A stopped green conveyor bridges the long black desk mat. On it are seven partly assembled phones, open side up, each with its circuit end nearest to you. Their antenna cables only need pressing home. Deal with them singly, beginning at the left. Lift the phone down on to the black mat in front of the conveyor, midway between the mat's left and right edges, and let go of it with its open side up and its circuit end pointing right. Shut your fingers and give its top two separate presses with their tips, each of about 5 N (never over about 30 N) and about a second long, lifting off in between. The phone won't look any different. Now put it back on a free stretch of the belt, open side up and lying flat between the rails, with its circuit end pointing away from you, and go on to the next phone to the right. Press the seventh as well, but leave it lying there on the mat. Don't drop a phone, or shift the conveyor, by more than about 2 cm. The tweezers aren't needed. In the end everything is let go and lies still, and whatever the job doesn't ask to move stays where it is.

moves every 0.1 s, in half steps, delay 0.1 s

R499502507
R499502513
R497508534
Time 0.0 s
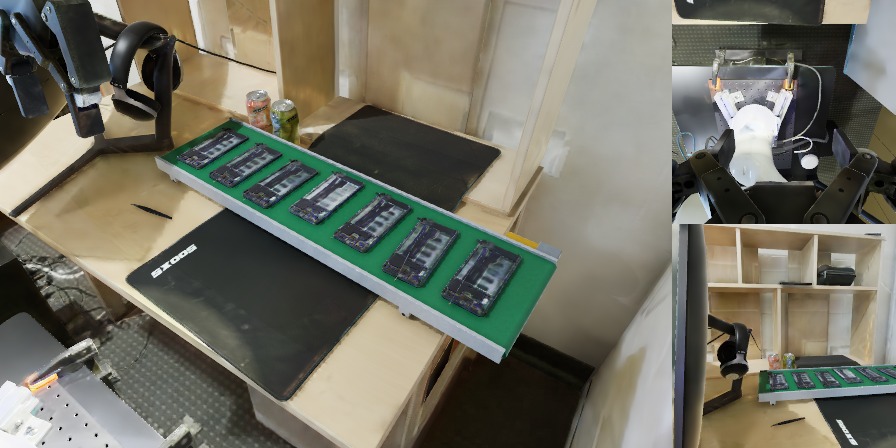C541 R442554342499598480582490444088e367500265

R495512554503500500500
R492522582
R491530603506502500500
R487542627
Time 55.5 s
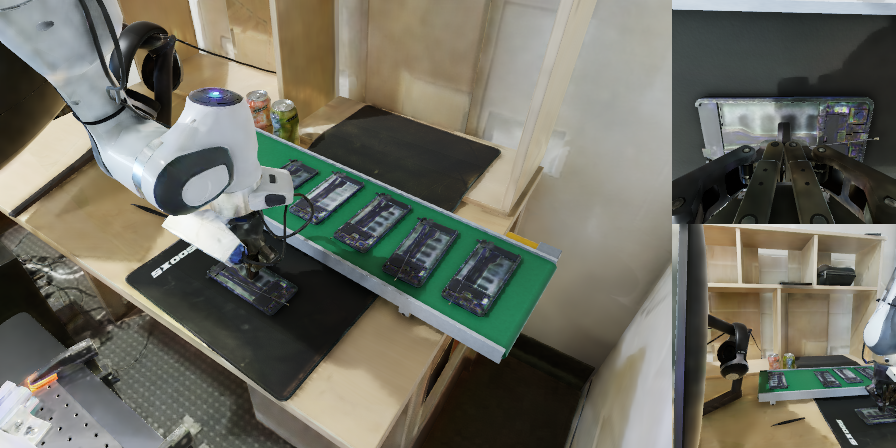C541 R464657391501600500580500440000e420501338

hold
hold
hold
R499498496500526500540
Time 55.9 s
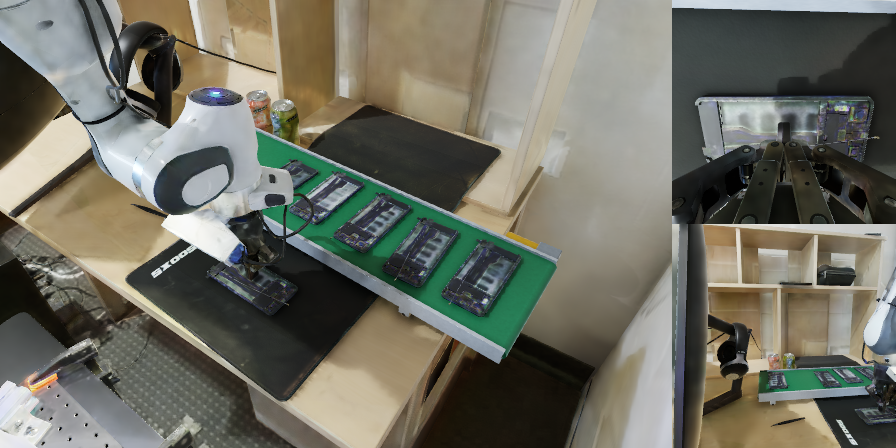C541 R464657391500600500580500440000e420501338

R499496496500550500540
R497498494500590500540
R494498494500618500540
R493502496500636500540
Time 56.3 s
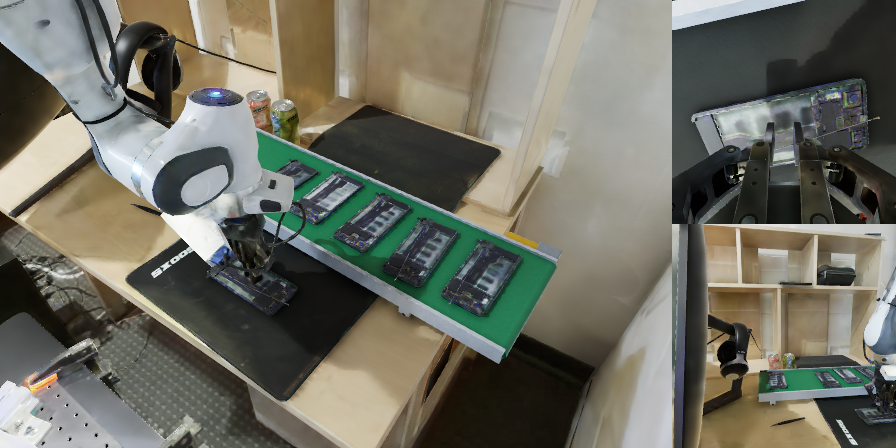C541 R464657390500600500559500419024e419501338

R493506499500644500540
R496510501500646500540
R499514501500646500540
R503520500499624499533
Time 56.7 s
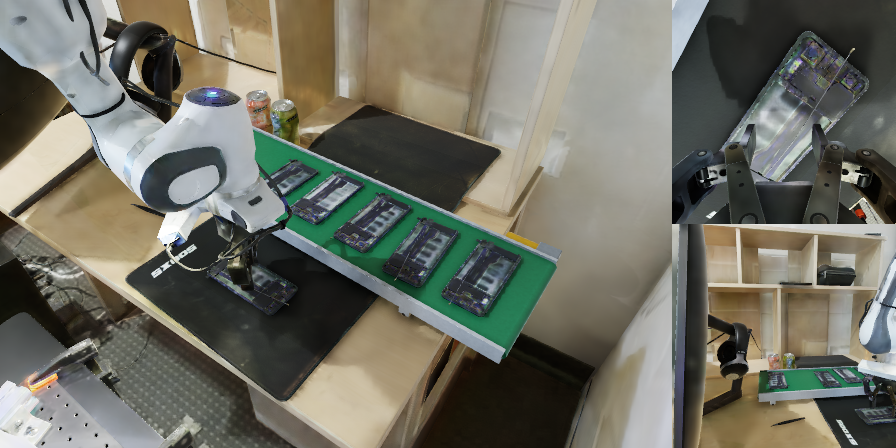C541 R463657390499600500489500401059e415501340

R506526500499602499525
R508528500499564499516
R511530500499536499507
R514528503499518496500
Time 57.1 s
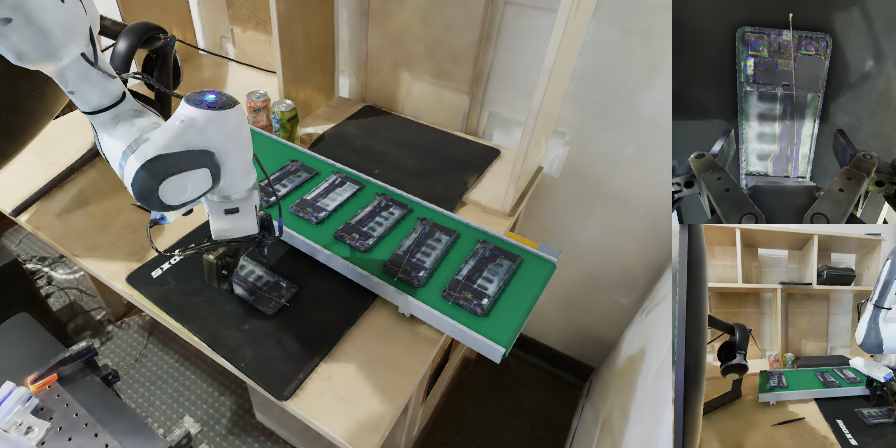C541 R462658390498600500444499417088e412501343

R517524506499510496500
R517522508500506494500
R518518510
R518516510
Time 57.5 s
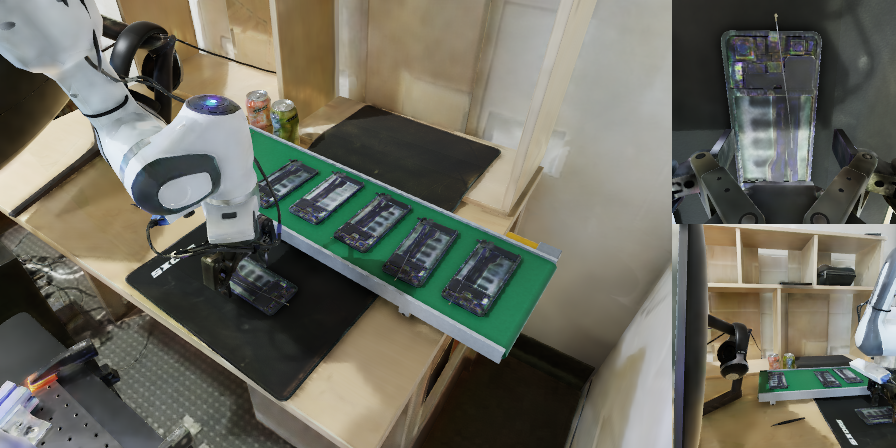C541 R461660389498600499440498420088e413502344

R518516513
R518516513
R518514510
R514512506
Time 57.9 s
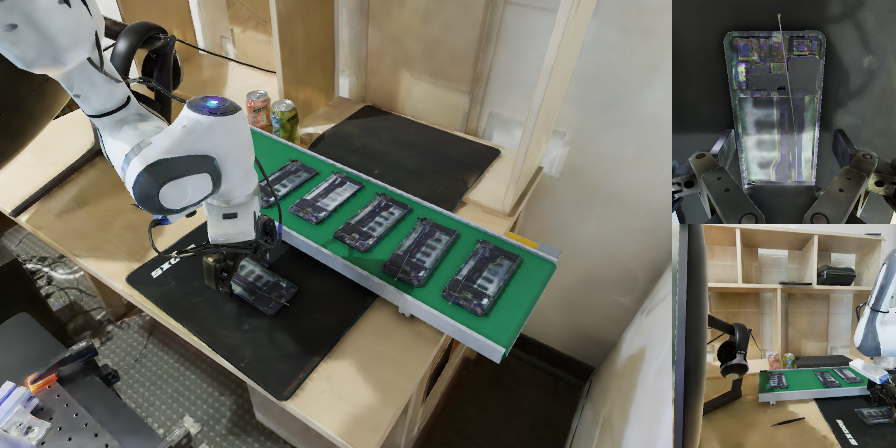C541 R462660390499600500439499421088e413503345

R510508501
R504502499
hold
R499494499
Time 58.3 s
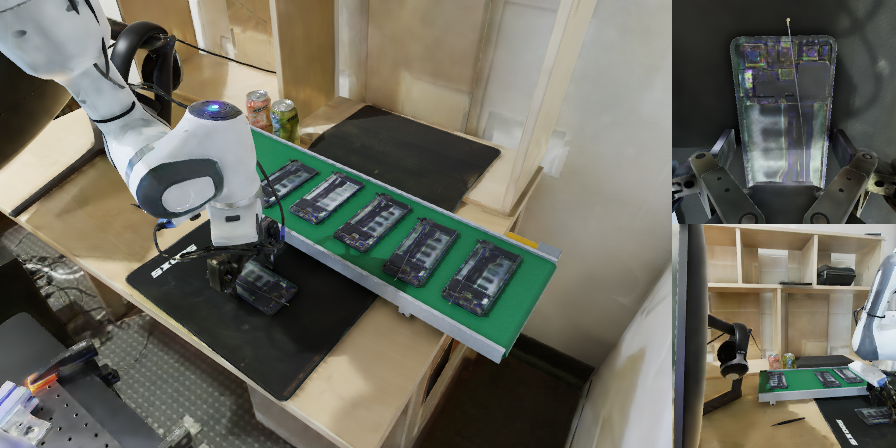C541 R464662390501600499439500421088e413505347

R499494499
R497494500
R496494499
R496494499
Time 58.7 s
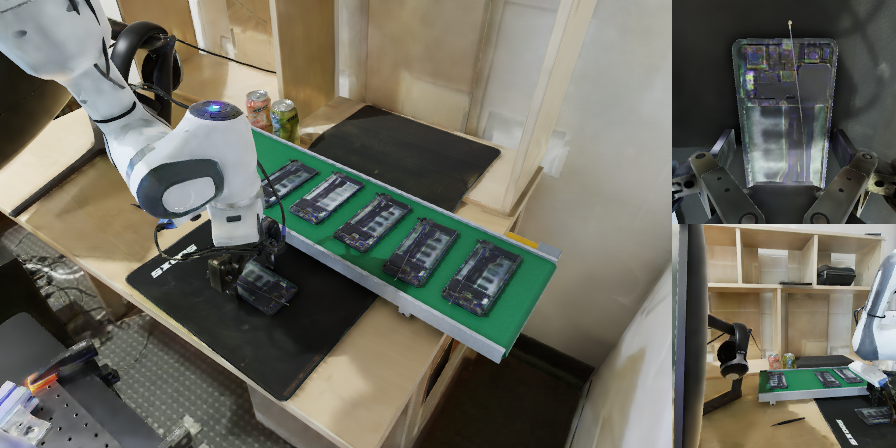C541 R464662390501600499439500421088e413505347

R496494499
R496494499
R496496499
R496496499
R494498497
R496498496
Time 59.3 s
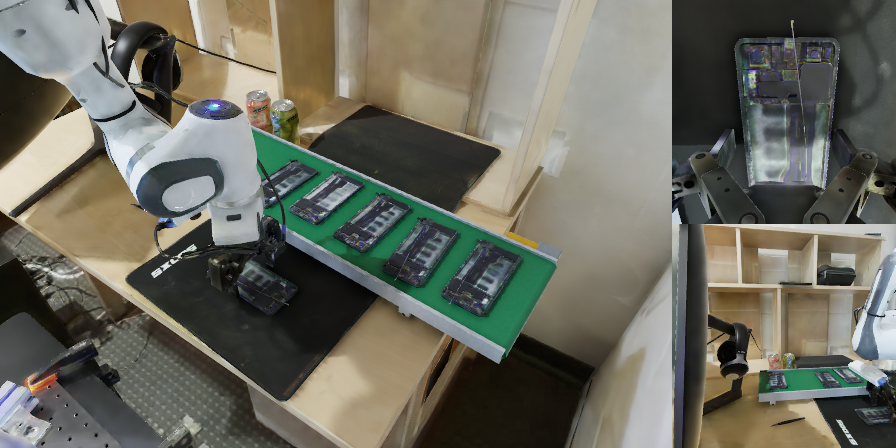C541 R464662390501600500439500421088e413504347

R496500496
R497500497
hold
hold
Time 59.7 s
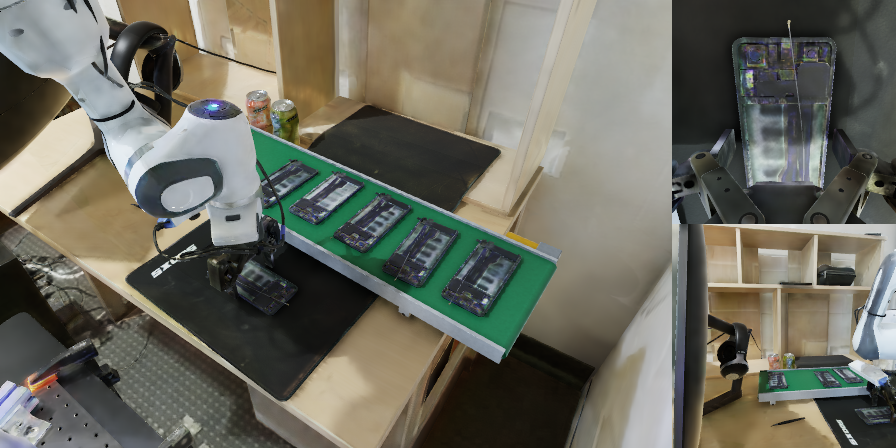C541 R464662390501600500439500421088e412504347

hold
hold
R499500501499500501460
R499500501500500503460
R499500501500500503460
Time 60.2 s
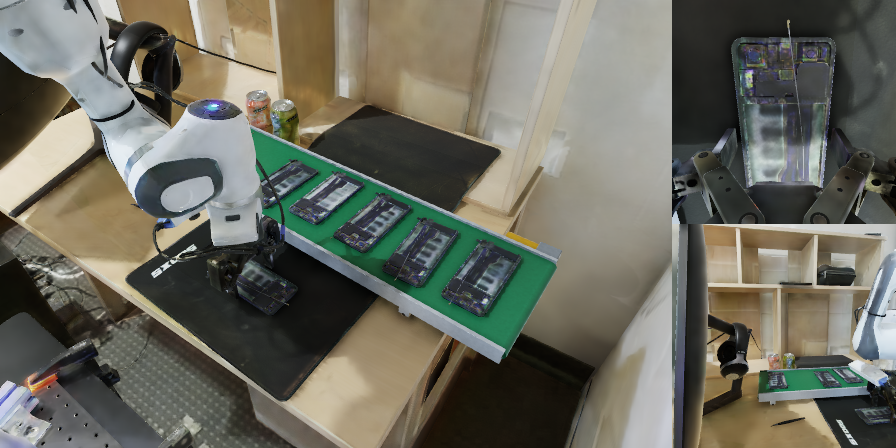C541 R464662390501600500439500421081e412504347

R499500501500500503460
R499500501499500501460
R499500501499500501460
R500484500
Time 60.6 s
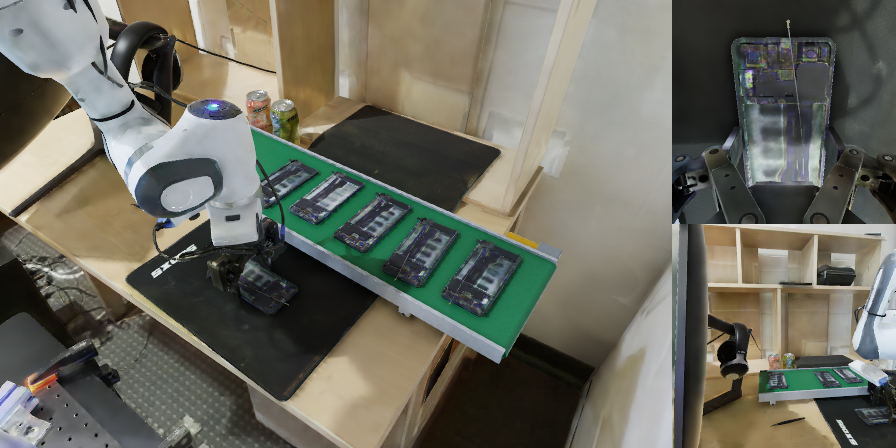C541 R464662390500600500439500421076e412504346

R501468501
R502438513500492500490
R502410524501486499490
R495400557501470499490
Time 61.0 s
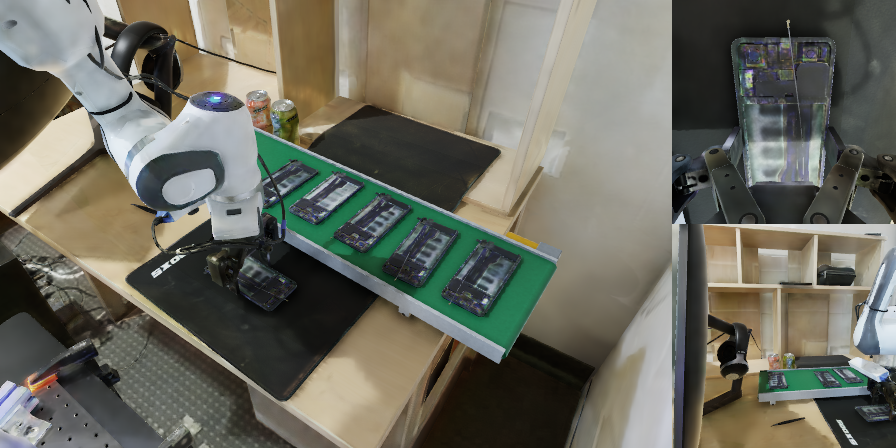C541 R464658390499600499442499419076e411502344

R488398586500456497490
R483426626500434497490
R483456654499418496490
R485486675499404496490
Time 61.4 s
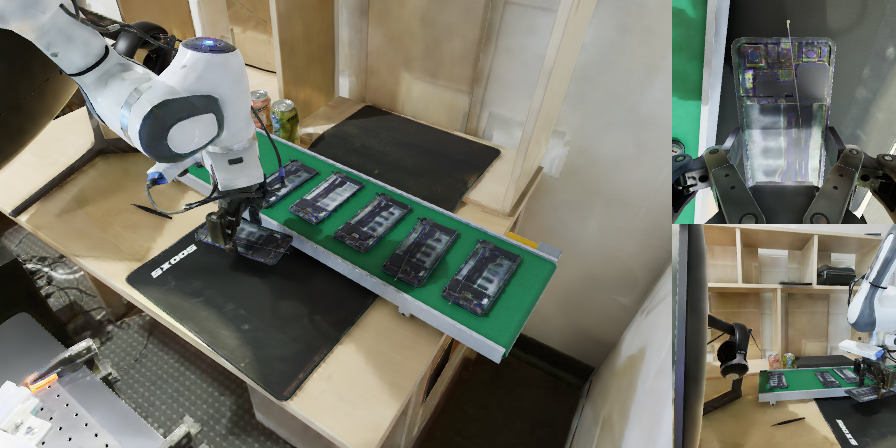C541 R461643404498600501464500407076e408498338

R489510688497398494490
R496528695496394493490
R502536698496392493490
R504540698496394493490
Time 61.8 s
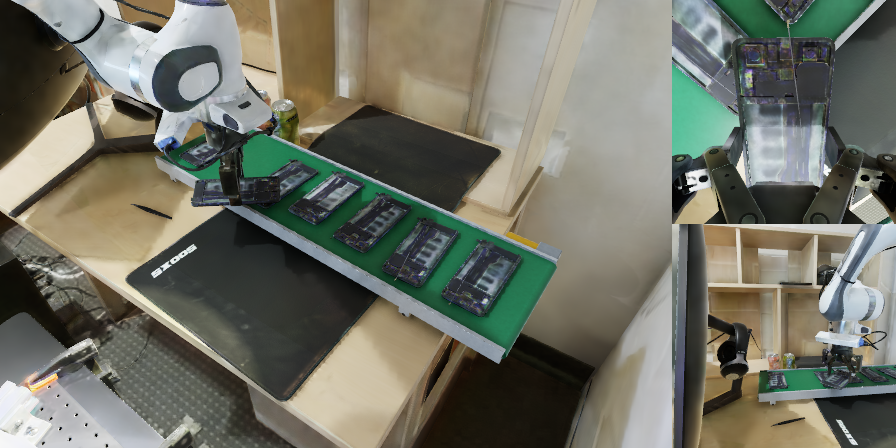C541 R455638430498600502515502401076e408503346

R504540698497396494490
R507546678497408494490
R508552660497420494490
R512560622496442496490
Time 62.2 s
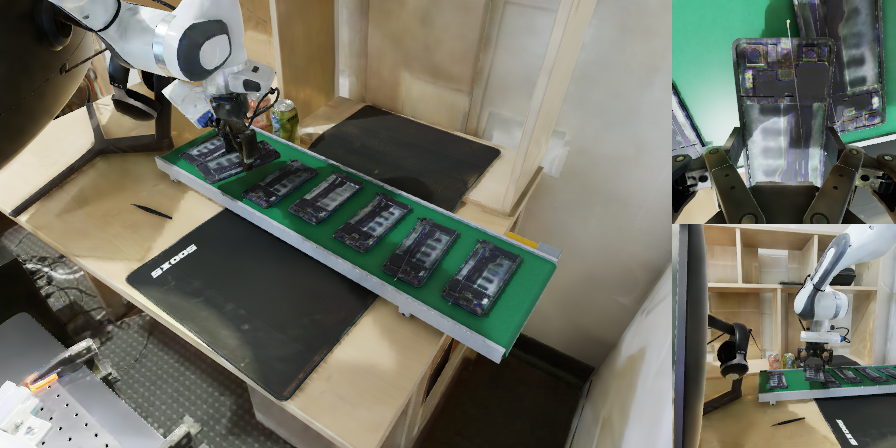C541 R452639455498600501562502422076e411514358

R515566590496460496490
R516564558499476496490
R516558538499488496490
R513548524499494496490
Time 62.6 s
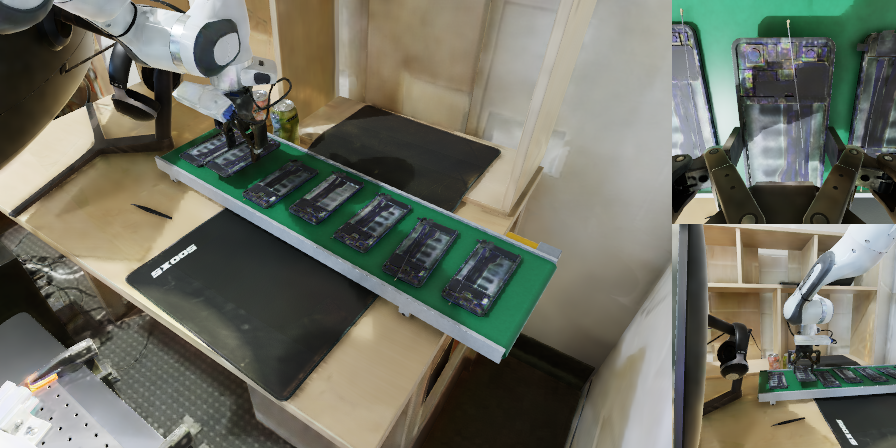C541 R452644467498600501577502436076e414525366

R510540518
R507534515
R507532513
R507532513
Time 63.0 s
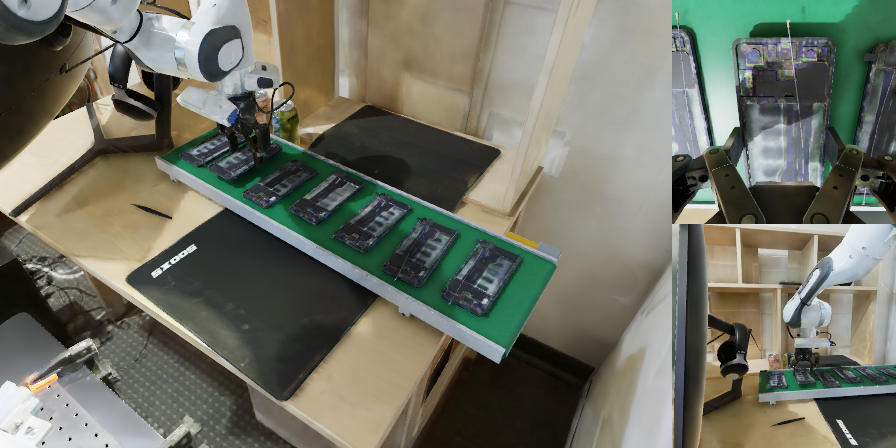C541 R452646468498600500578502437076e415527367

R507534513
R507534513
R506532511
R506530511
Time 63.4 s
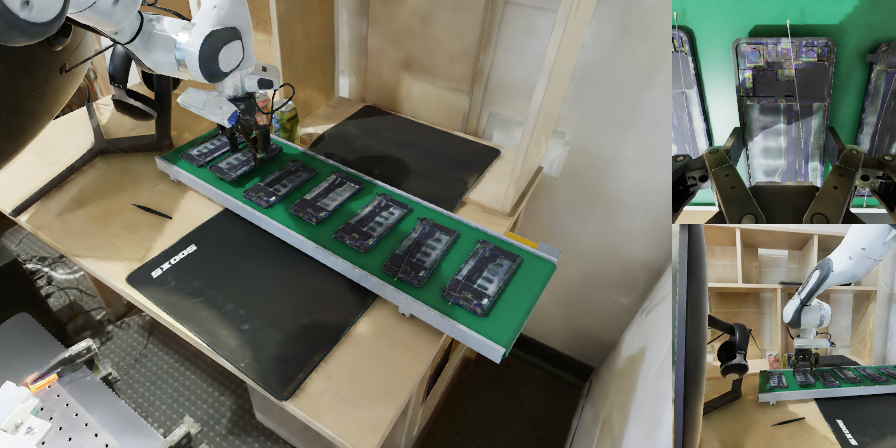C541 R452647468498600500578502437076e415528367

R507528513
R507528513
R507528513
R506526511
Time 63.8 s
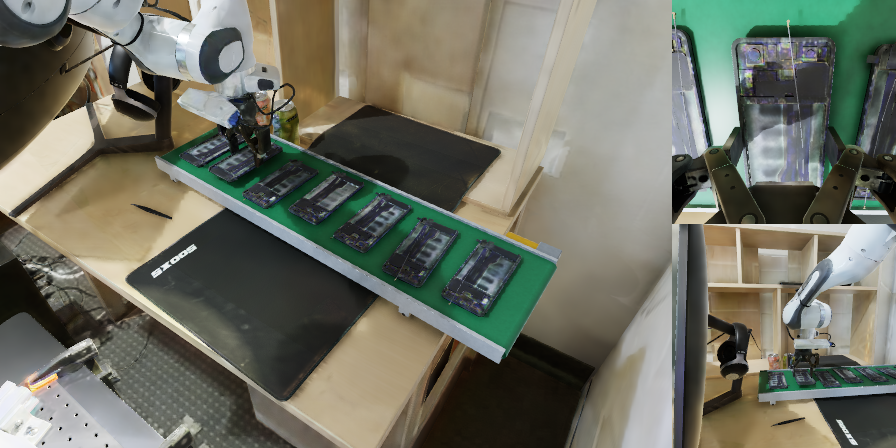C541 R452648468498600500578501438076e415528368

R504520510
R503510508
R503502506
R501500504
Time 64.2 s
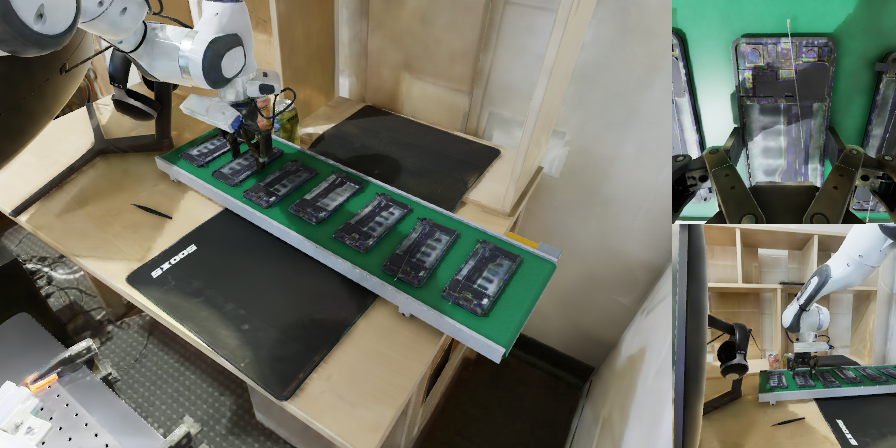C541 R453651469499600499579500439076e415531369

hold
hold
hold
hold
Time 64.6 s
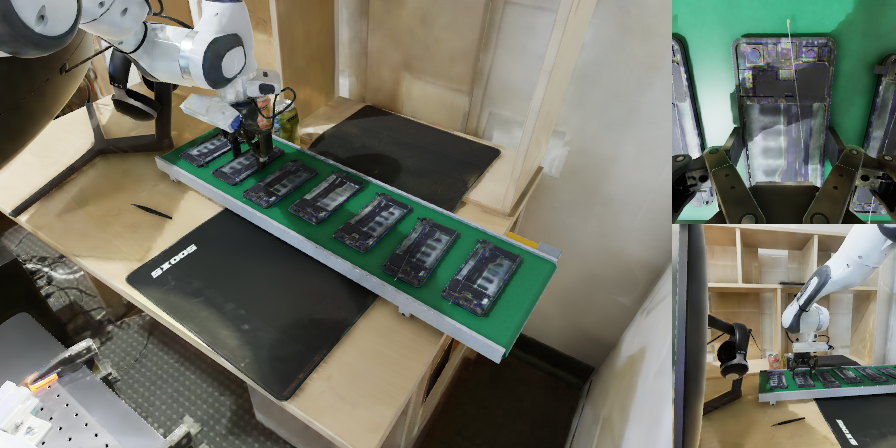C541 R453651469500600500578500438076e416531369

hold
hold
hold
R500498497500500500514
R499496496500500500513
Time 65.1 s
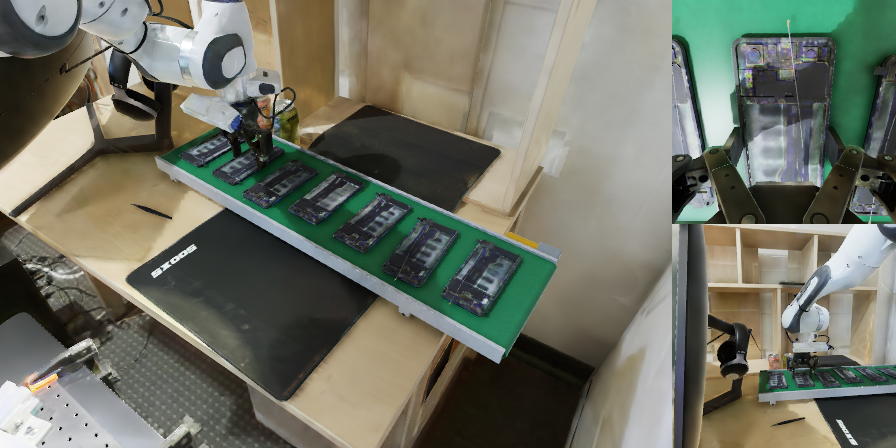C541 R453651470500600500578500438076e416531369

R499474496500500500513
R499452496500500500507
R506444486
R513444476
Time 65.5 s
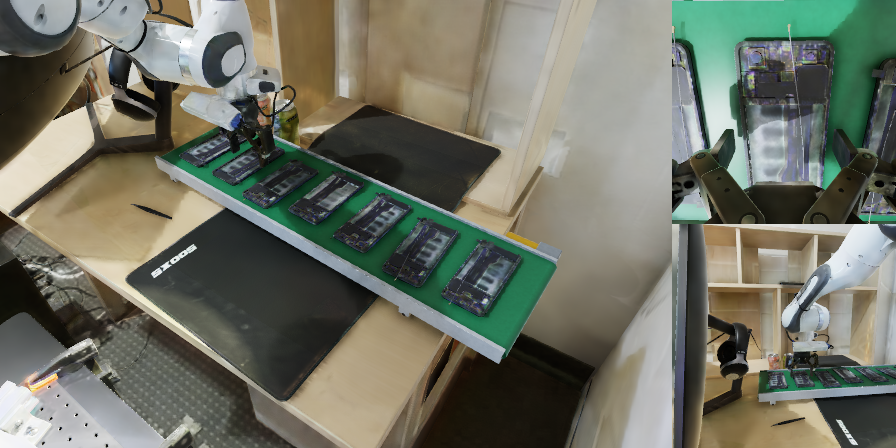C541 R454649471500600501578501438088e416530369

R533458446
R552474419493502501500
R573484395493502501500
R585486382494500503500
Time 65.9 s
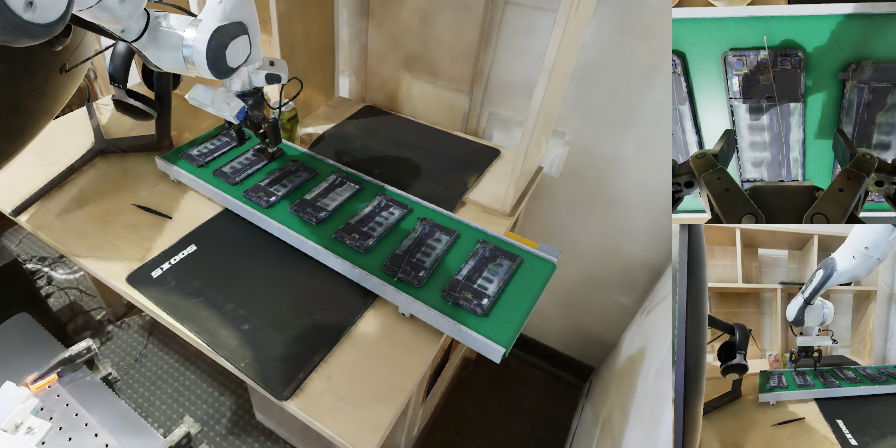C541 R459644467501600502577500436088e417527366

R575492392
R560496405
R529506433
R505512458
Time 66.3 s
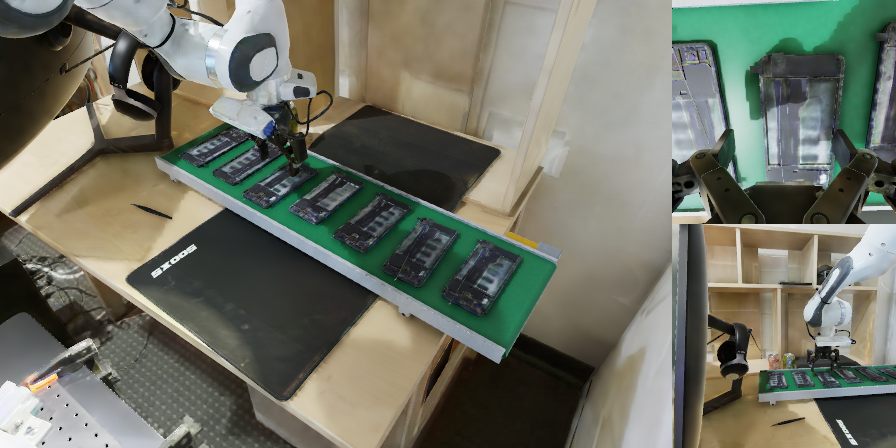C541 R473645454501600500576500435088e422523361

R491514475
R489512483
R490508487
R491506492
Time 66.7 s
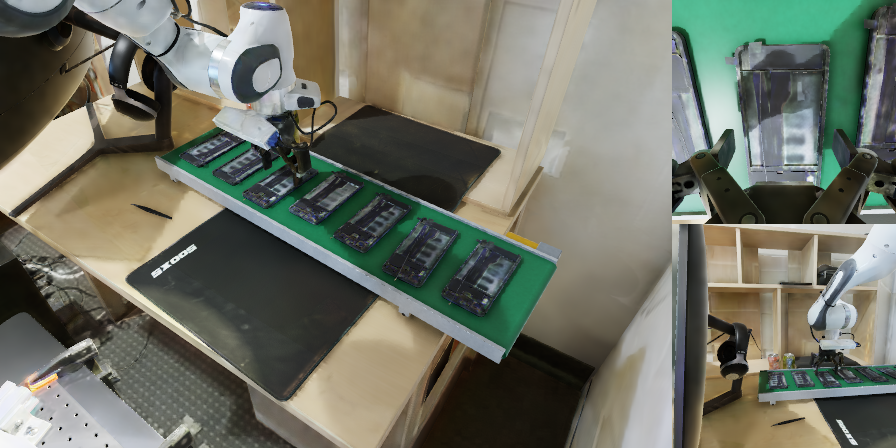C541 R474648451501600500576499435088e423522361

R491506494
R491506494
R493508496
R494508494
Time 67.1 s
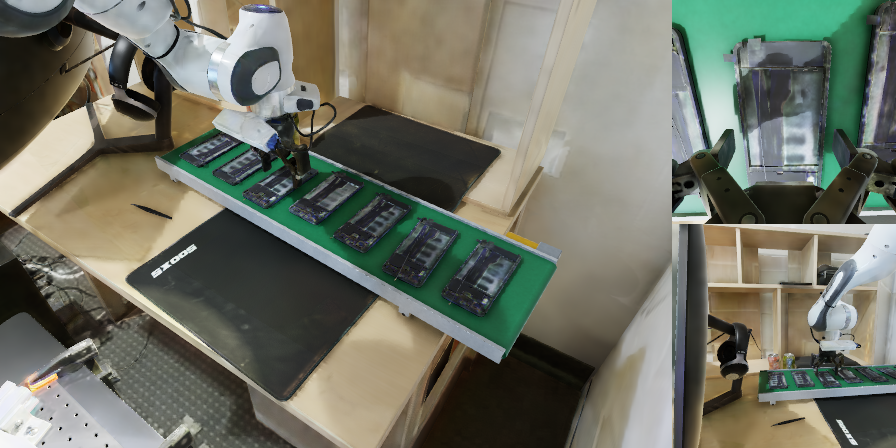C541 R474649450501600500576499435088e423522361

R494510494
R494510494
R494508494
R494504497
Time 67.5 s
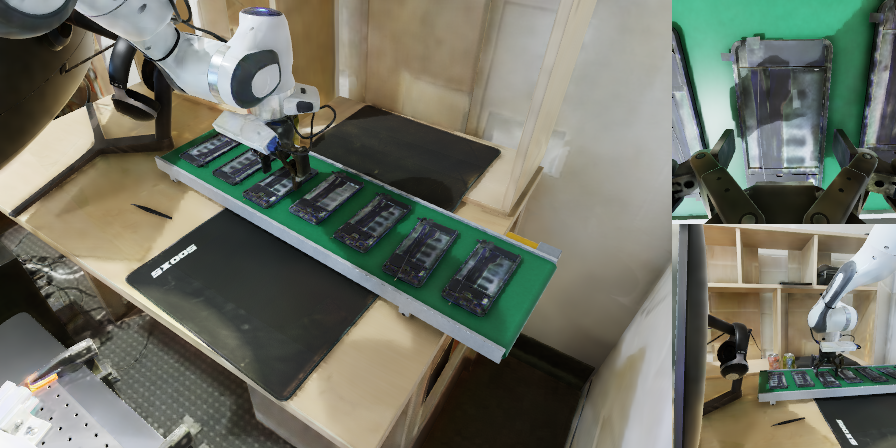C541 R473650450501600500576499435088e423523361

R494502497
R494500497
R494500497
R494500497
